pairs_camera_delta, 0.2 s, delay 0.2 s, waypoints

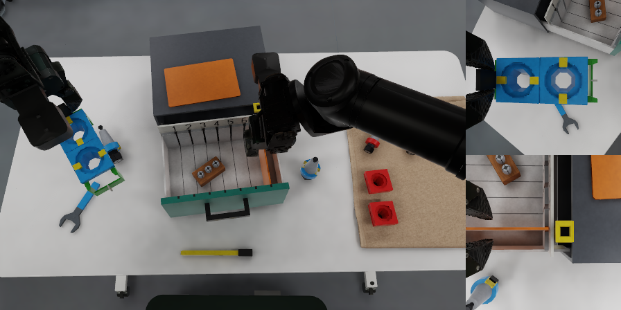R 70 -6 807, -1 27 96, 99 -11 4, 27. L -310 -79 664, -10 23 97, -84 50 -20, 26. Camera 850, -1 -39 -92

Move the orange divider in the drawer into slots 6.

R: position x=-1 y=+0 z=+1 rotation rx=+0.1 ry=-0.2 rz=-0.2 grip=-27 | L: position x=+0 y=+0 z=+0 grip=-26
